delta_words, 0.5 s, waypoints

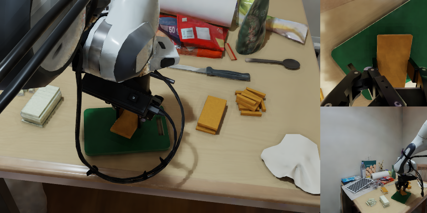R -14 699 571, -1 100 0, -91 0 41, 48. Camera 743, 6 75 66, 100 -8 0

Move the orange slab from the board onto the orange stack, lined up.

R right 146 up 31 away 36 ccw 4 close 13
